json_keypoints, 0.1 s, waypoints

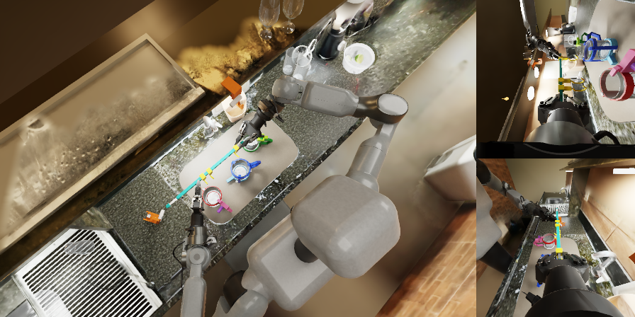R 425 -93 214, -5 76 -65, 100 7 1, 22. L 401 123 211, 79 -61 -1, 0 1 -100, 12. Camera 132 133 1272, 23 -18 -96, -62 -79 0
{"right": {"points": [431.7, -183.7, 292.0, 404.8, -94.1, 214.0, 446.2, -91.1, 214.3]}, "left": {"points": [306.3, 196.1, 212.3, 401.4, 123.2, 195.4, 401.6, 122.9, 227.2]}}

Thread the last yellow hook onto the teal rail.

{"right": {"points": [431.4, -175.1, 293.4, 414.5, -84.5, 215.9, 434.4, -82.8, 216.1]}, "left": {"points": [305.6, 195.4, 212.5, 400.6, 122.2, 201.5, 400.6, 122.0, 221.5]}}
